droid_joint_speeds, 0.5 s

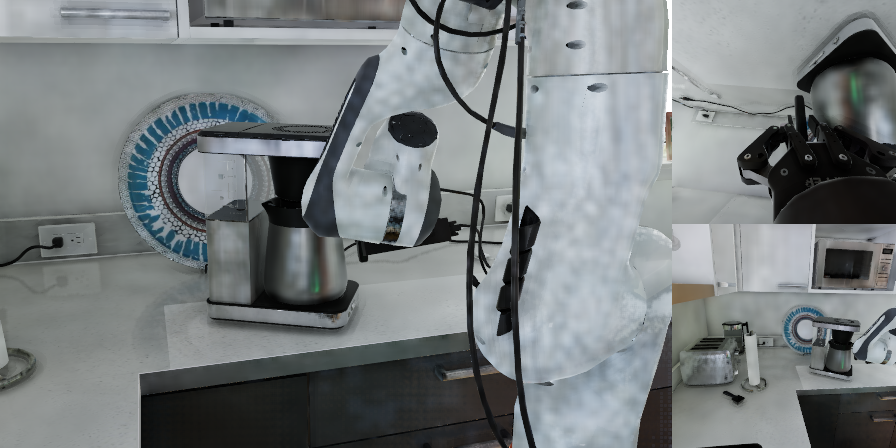R joints -7 2 -17 -150 25 206 -21, 511 -314 157, 61 -48 -63, 55 83 -10, 33. Camera -197 557 464, 65 -72 -25, -74 -67 0

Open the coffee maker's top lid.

[-0.21, -0.55, -0.05, -0.17, -0.14, -0.37, -0.23, 1.00]
